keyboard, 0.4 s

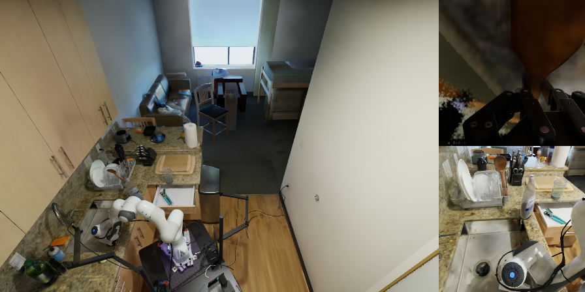R -933 1812 1023, 16 86 48, -95 1 31, 24. Camera 1827, 0 61 79, 100 0 0

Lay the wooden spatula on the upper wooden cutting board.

> x24
